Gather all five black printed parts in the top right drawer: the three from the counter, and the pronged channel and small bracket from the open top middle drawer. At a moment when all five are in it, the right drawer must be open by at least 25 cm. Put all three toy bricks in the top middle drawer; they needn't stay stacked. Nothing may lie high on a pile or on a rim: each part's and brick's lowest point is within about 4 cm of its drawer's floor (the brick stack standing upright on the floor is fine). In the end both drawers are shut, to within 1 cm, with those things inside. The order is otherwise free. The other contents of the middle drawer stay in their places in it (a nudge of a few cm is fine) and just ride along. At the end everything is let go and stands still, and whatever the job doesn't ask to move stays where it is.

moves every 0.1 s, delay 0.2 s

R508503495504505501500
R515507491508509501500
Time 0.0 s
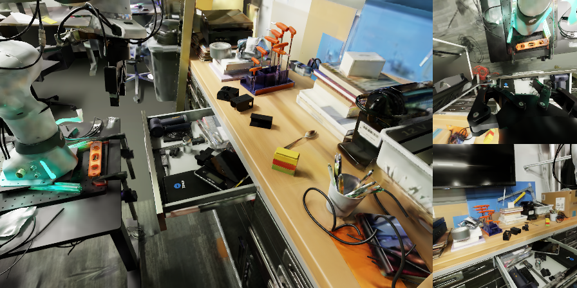C539 R436593405489597480485518597084e328500403

R531513482517519501500
R544518475523527502500
R555521468528532501500
R562524463530534500500
R566526460531535498500
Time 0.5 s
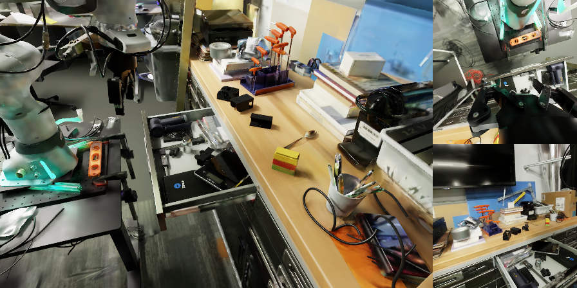C539 R446598399488599509513493599084e341496401

R567527459530535496500
R567527458529535493500
R567527458527535491500
R567526458525535488500
R567527458524535486500
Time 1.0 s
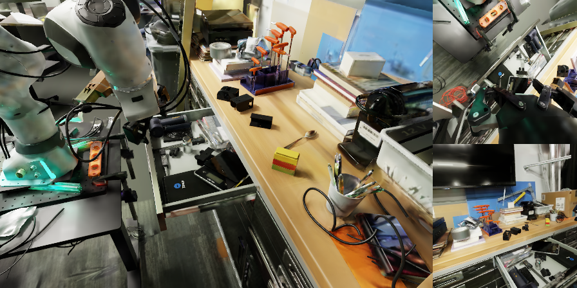C539 R467606387508588547549455575084e365491398

R567527458522534483500
R566528456520534482500
R565530455518534480500
R564529455517534478500
R565531450515532475500
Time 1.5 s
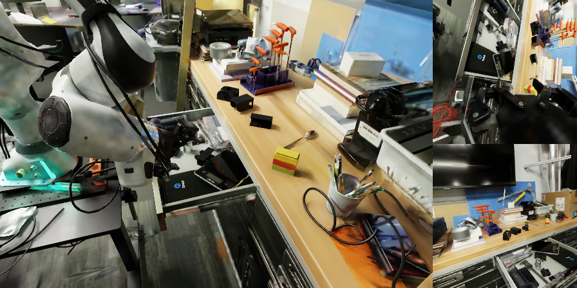C539 R491614373553562558560425526084e391495395

R565533446513532472500
R565538442509528470500
R564542440506525470500
R562546438503520471500
R560547436501516471500
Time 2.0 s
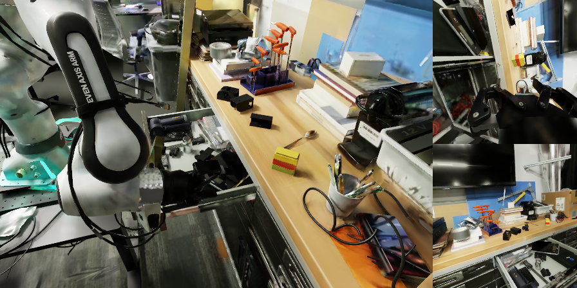C539 R515624355590527535532406489084e416510390

R557549435499510472500
R555550434497505472500
R549548436495500475500
R545547439494496476500
R537540449495494479500
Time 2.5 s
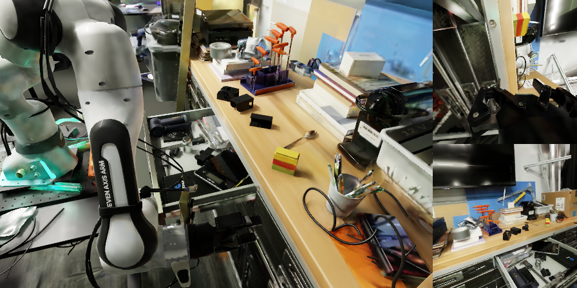C539 R534640333598495520498401487084e435541376

R532534457495493482500
R525525470497494485500
R519517479498494488500
R513508488500495491500
R508502494501497494500
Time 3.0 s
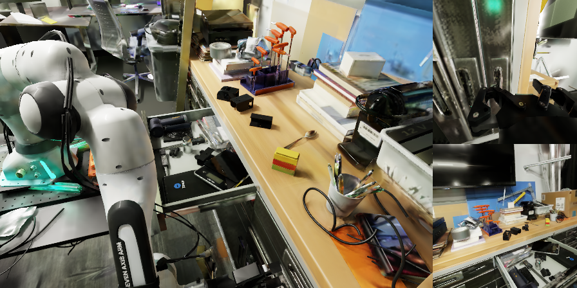C539 R544653317594480526481402494084e436572364

R505498497502498496500
R502496498503499497500
R501496497503499497500
R499497497503500498500
R498498497503500498500
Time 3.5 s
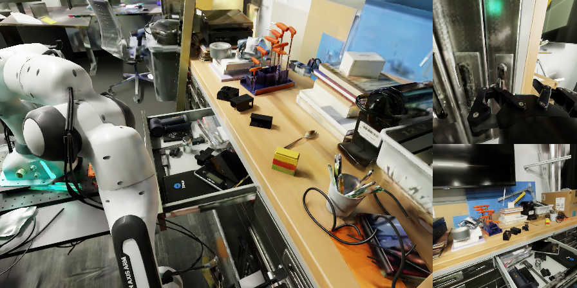C539 R546654316593477529477403495084e434582362

R498499498
hold
hold
hold
hold
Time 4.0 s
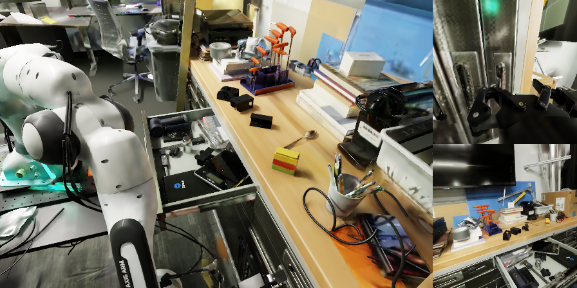C539 R546654315592474528475403492084e433583361

hold
R505498502
R510496503
R514495504
R517495504
R517498504
R517501504499501503500
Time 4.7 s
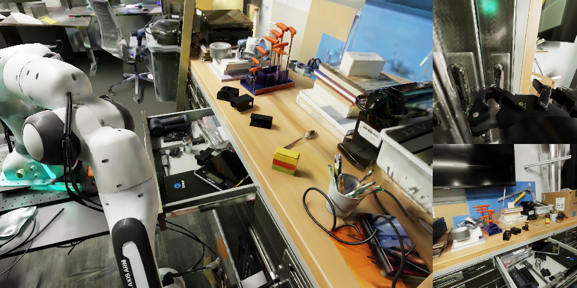C539 R548651317591472529473404491084e434583361

R517502503499501503500
R516502503499501503500
R516502503499501503500
R515502503499501503500
R514503502499501503500
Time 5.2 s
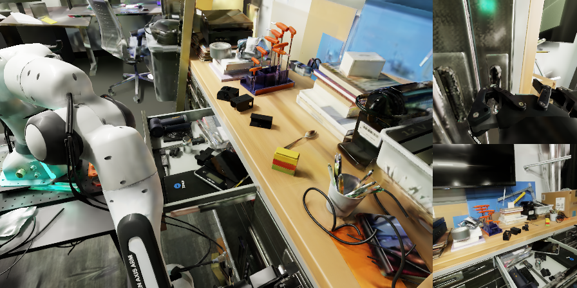C539 R552649318591472529473404491084e434583362

R514503503499501503500
R514503503498501503500
R514503503498501503500
R514503503498501503500
R514503503498501503500
R514503503498501503500
R514503503498501503500
R514503503498501503500
R514503503498501503500
R514503503498501503500
R514503503498501503500
R514503503498501503500
R510503501498501503500
R505503500498501503500
R502504499498501503500
R498504498498501503500
R497506498498501503500
R497508498498501503500
R498508499498501503500
R498508500498501503500
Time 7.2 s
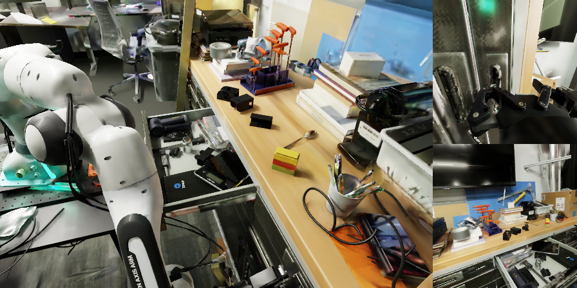C539 R552649317591472529473404491084e434584362

R499507501498501503500
R500506501498501503500
R500506501498501503500
R500506501498501503500
R500505501498501503500
R500504501498500502500
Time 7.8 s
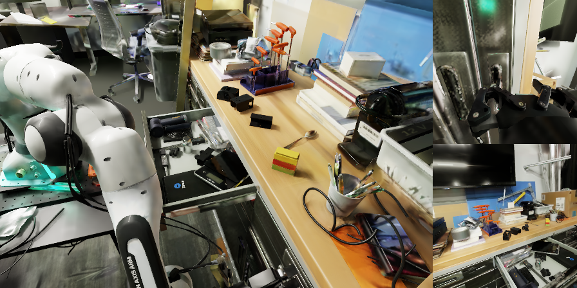C539 R551650317592472529474404490084e434584362

R501502502
R501500502
hold
hold
hold
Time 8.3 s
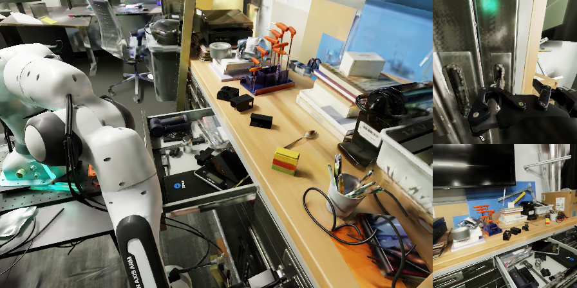C539 R551651317592474529475403492084e434584362

hold
hold
hold
hold
hold
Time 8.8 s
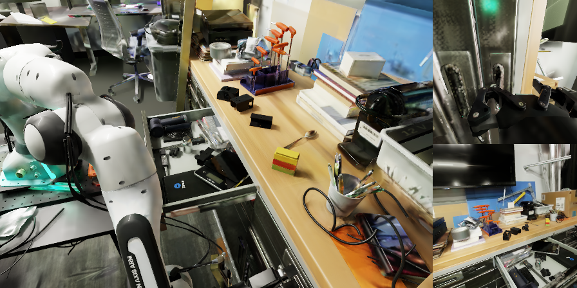C539 R551651317592474529475403492084e434583362

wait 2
R503500501
R507501502
R510500503
R512498503
R512496501
R511494500
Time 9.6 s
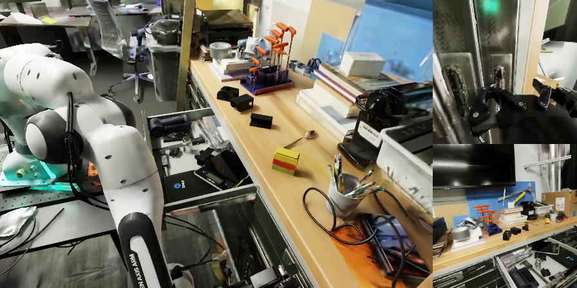C539 R553651319592475529476403492084e434583362

R508495498
R506496498
R504498497
R503499497
R503499497
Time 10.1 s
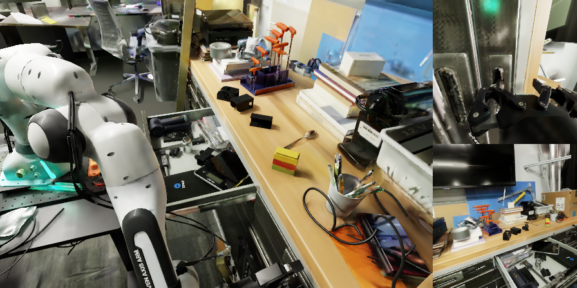C539 R555650319592475530476403493084e435583363

R503499497
R502499497
R501500497
R500501497
R500501498
R500501498
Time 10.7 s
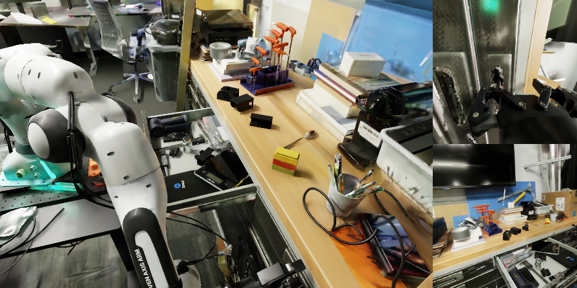C539 R556649319592475529476403493084e435583363

hold
hold
hold
R500489500
R500479501
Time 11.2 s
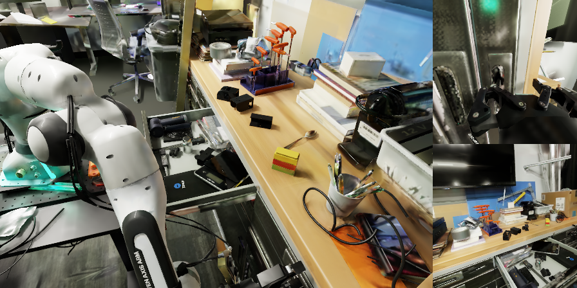C539 R556650318592474529476403492084e434584362

R500474501
R500469502
R498472502
R495472502
R490472500
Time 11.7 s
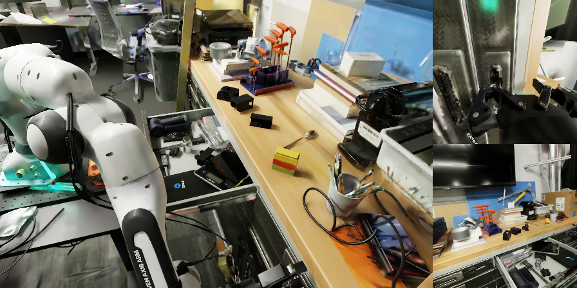C539 R556649318593475528477403492084e434582362

R486472499
R477472497
R469472494499498497500
R454471490499496496500
R442471486499494495500
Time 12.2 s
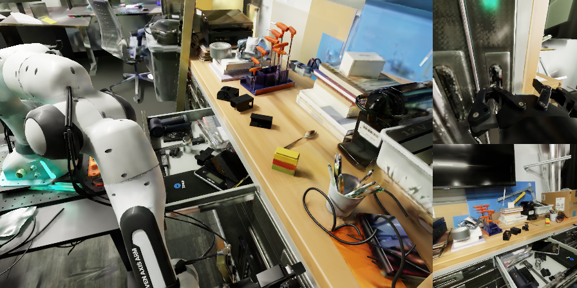C539 R554649317593477528479403491084e434579361

R433471483500493494500
R428471482500492493500
R427471481500492493500
R428471481500492493500
R429471482501492493500
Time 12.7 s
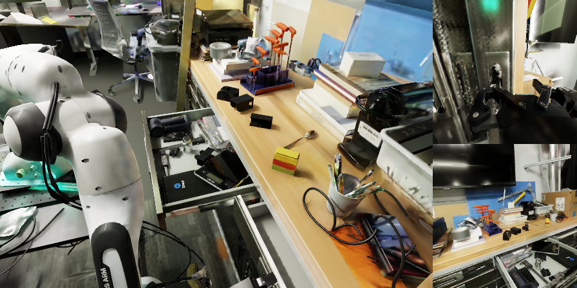C539 R532649310590475536477403489084e429577354

R431471482501492493500
R431471482501491493500
R431471482501491492500
R431471482502490492500
R431471482502490492500
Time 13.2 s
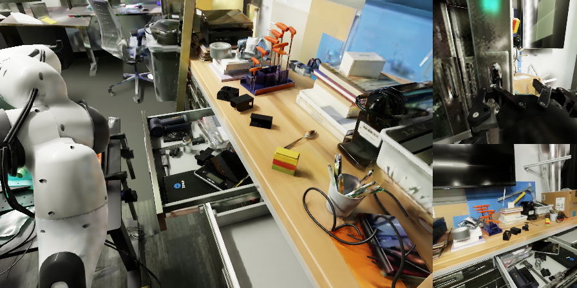C539 R511649304587474542477404487084e421578347

R439471484502490492500
R446471486503490492500
R461479490503492493500
R472487494502493493500
R482494497501494494500
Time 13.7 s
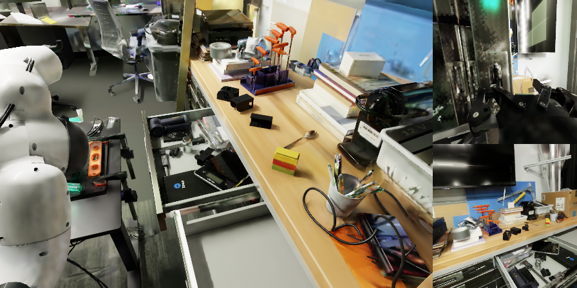C539 R491649297583470548475405484084e412582341

R486501499501495495500
R482503498501496497500
R475505498501497497500
R473504498501497497500
R473502498501497498500e480509492
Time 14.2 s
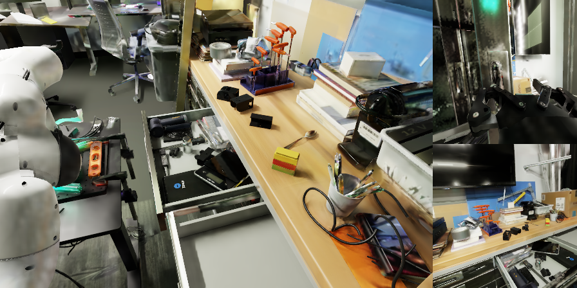C539 R487651295581468549473405483084e407587339

R480499501500496498500e484505493
R487496503500496498500
R493495504500497499500
R496496506500497499500
R497497507500497499500
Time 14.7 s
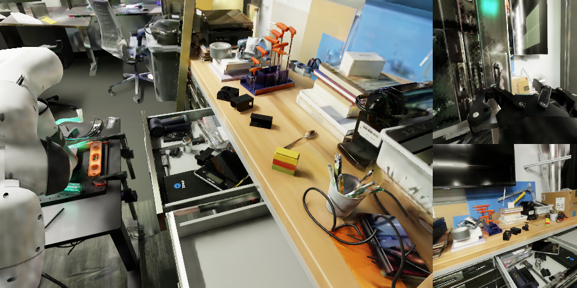C539 R481652293580466549471406482084e403590337

R496497507500497500500
R496497505
R496496503
R497496501
R498497500
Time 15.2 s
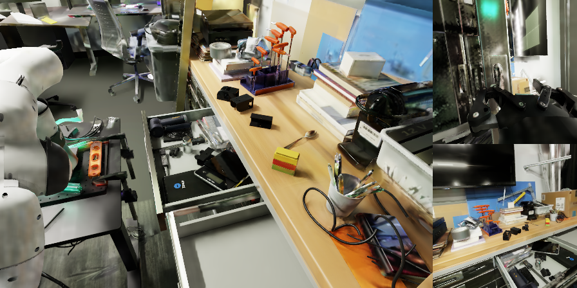C539 R481652295579466551472406481084e403590337

R499498500
hold
hold
hold
hold
hold
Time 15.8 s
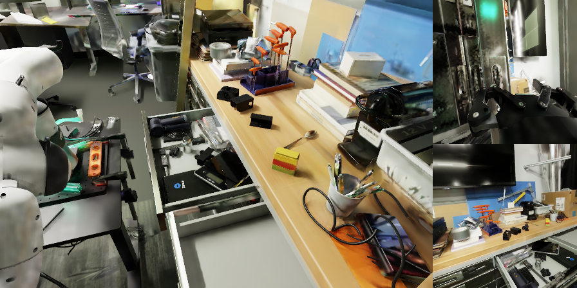C539 R480651295579466551472406481084e403590337

hold
R495496508499495501500
R490492516499489501500
R480484530497477503500
R474478541495467505500
R474474551491460507500
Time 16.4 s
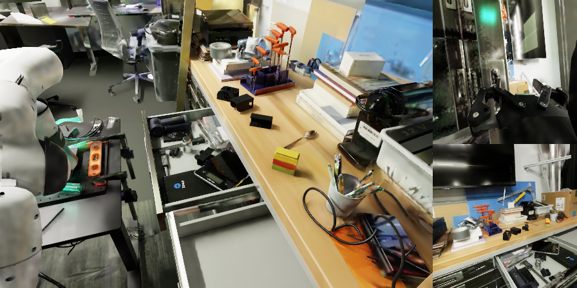C539 R477649299574466559473406479084e403589337

R478471558488457509500
R496472564480459512500e542453517
R511473568472463512500e560430532
R530474567464471511500
R545475565458480509500
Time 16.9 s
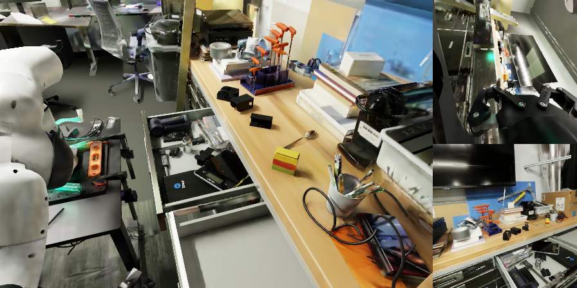C539 R469637322532489594496401490084e414574345

R553476565454486506500
R553476567453490504500
R550478569455493501500
R547481571457495499500e506398616
R544486573460498498500e486409608
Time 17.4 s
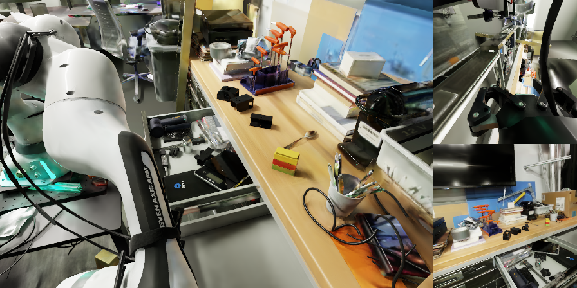C539 R488629343509542590501409542084e432546370

R542488574463500498500
R540488574467504499500
R540488574470506500500
R539490573473509500500
R540491572475511500500
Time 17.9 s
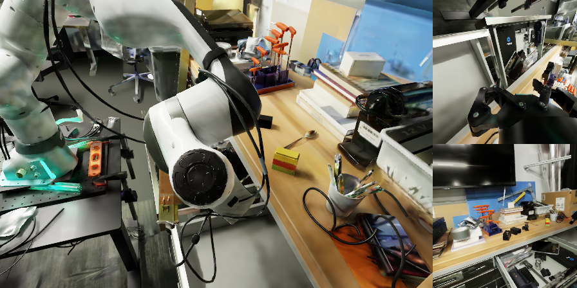C539 R505625371504579561498439579084e430519407

R540492571478512501500e466477545
R541492570479513501500e473486540
R543490570480513501500
R545489570480513501500
R548489571480513501500
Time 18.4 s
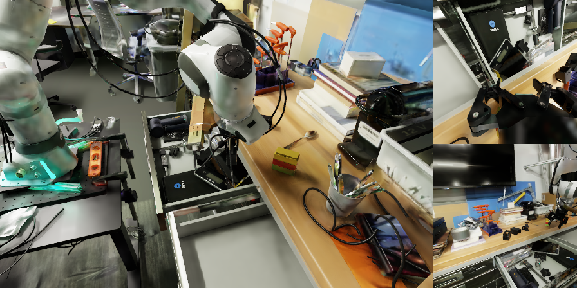C539 R517625401504593536508464593084e419512429

R552489571479512501500
R554492565479512501500
R554495561480511501500e517540539
R549497551482509501500e520541531
R543498545485508502500
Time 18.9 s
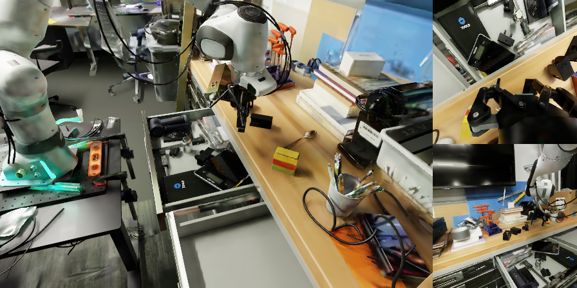C539 R529622432501599512522488597084e417517444

R535497534489506502500
R530496526492505501500
R524497517495503500500
R520497511497503499500
R516497508498502499500
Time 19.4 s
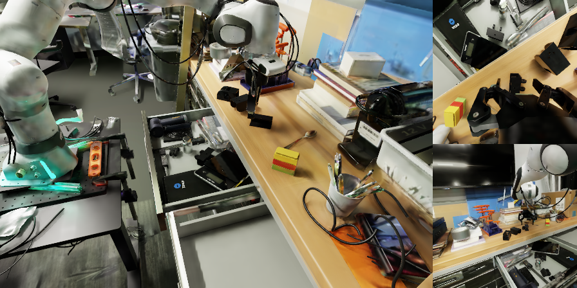C539 R536623441499600501527499596084e420525450

R514496508
R512496509
R512496510
R511496510
R508498508
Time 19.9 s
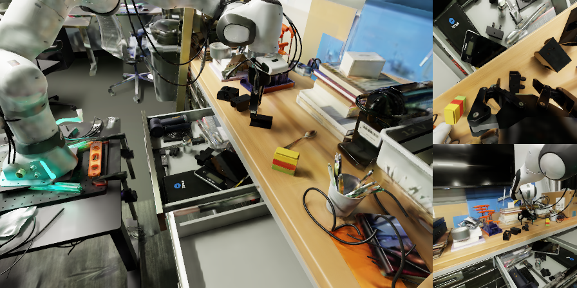C539 R537622441499600500528500596084e422527450

R505499505
R502500502
hold
hold
hold
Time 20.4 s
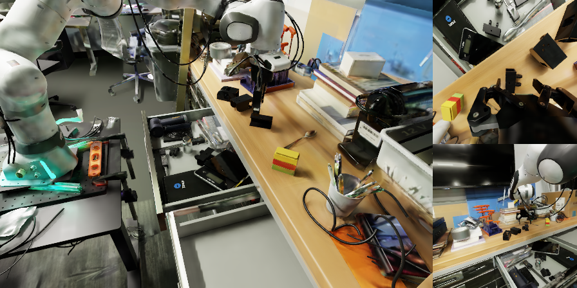C539 R540622443500600499529501596084e423529451

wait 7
R500505501
R501511502
R501518501
R502523499
R504524497
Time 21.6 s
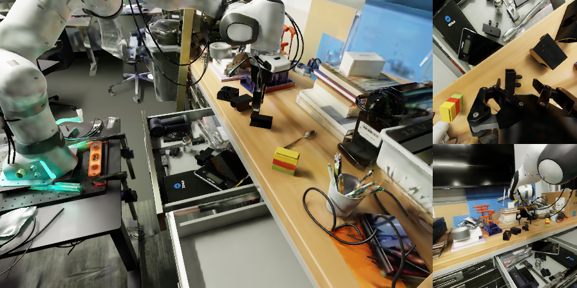C539 R539624444498600500528501596084e423529451

R506524497
R507521497500500497460
R508519498500500496460
R508514498500500496460
R507510497501500497460
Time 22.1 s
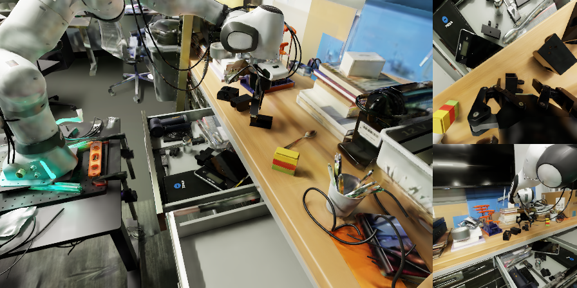C539 R538630444497600499529502596069e424531451

R507507497501500497460
R506505497501500497460
R506504497501500497460
R505503497501500497460
R505491497501500497490
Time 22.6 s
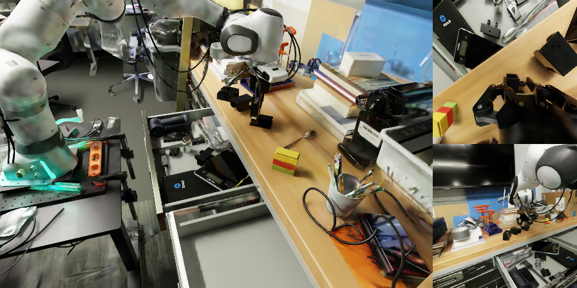C539 R538631444497600499529502596055e424531451

R505480497501500497490
R505460497501500497490
R503444498
R497445487500497499490e487471486
R493453477500495499490e487470483
R487472454500492500490
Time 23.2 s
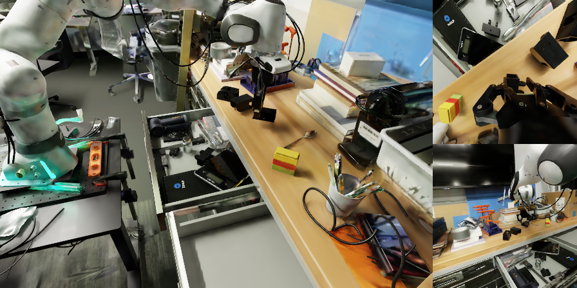C539 R540619443500600500528500596055e423527449

R482488434501488500490
R478498419501485501490
R477502412501484500490
R479502412501483498490
R480501414501482497490e494476463
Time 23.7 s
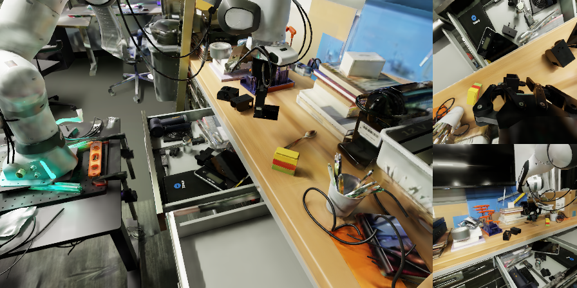C539 R535611419498600499516501599055e421519441

R480500415501482497490e495477461
R481499417501482497490
R482499418502481497490
R483499418501481497490
R485507418501481497490
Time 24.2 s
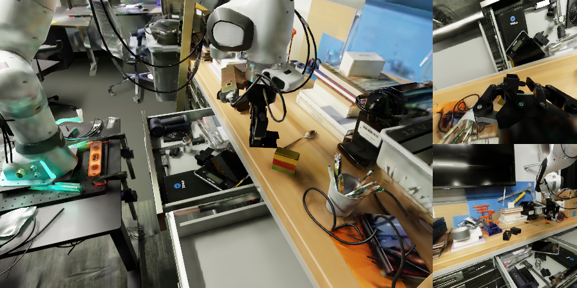C539 R528611385497600499496500600055e422514428

R486514418500482497490
R488535427500484497490e514508467
R491552435499486496490e519516469
R496572454498489497490
R500585468498492497490
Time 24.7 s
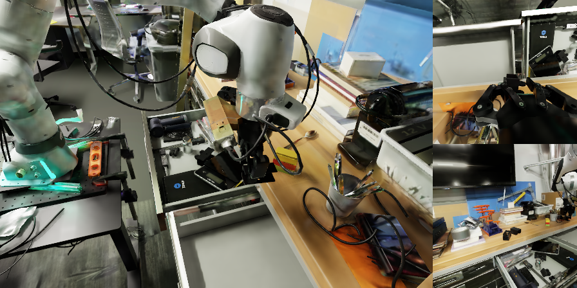C539 R521617355498600502477498597055e426515416

R508591481497495497490
R512592486496497496490
R511584488496498496490
R510575488496498497490e526542490
R509560486497498497490e521536488
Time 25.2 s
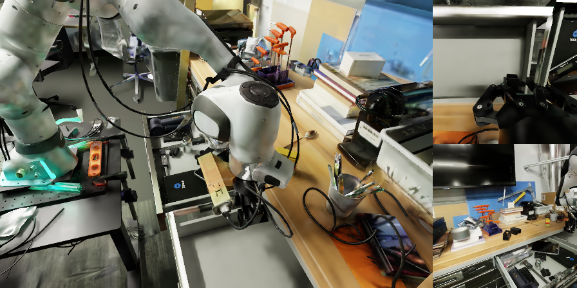C539 R520651350499600501471499596055e436527410

R509548486498499497490
R505536487
R501530489499500498490
R501521490
R502514490
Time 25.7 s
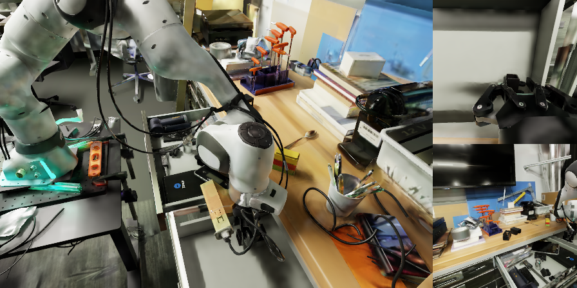C539 R520666350498600501471498596055e441535408

R504509489499499497490
R504507489499499497490
R503507489499499497490
R502507489
R502507490
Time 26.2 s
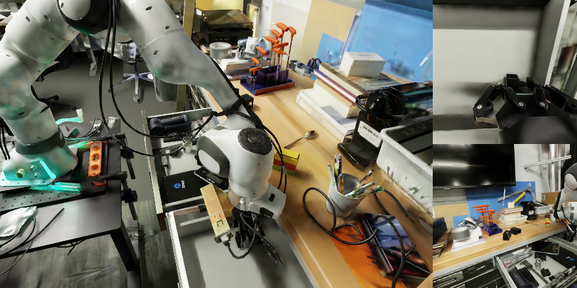C539 R520668349498600501470498596055e442537407

R501506493
R502503497
hold
hold
hold
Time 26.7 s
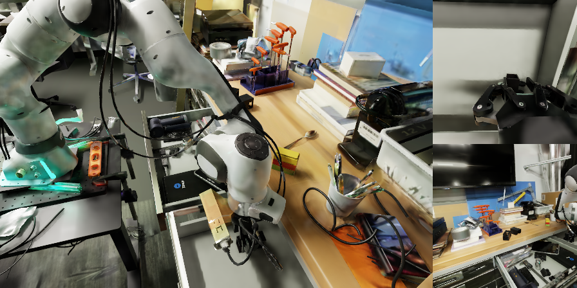C539 R521669347500600501470499595055e442538407

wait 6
R499501500499500500520
R499500500499500500520
R496495502500500501520
R492489504501501502514
R490466505502501503505
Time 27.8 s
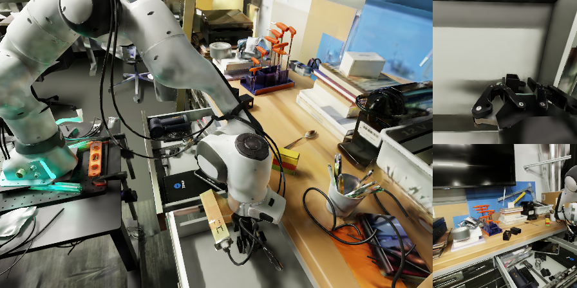C539 R521670347500600500470500595069e442538407

R487445506503501504500
R491418506502501503500
R494399505502501501500
R494392513502501500500e457434503
R491393520502501501500
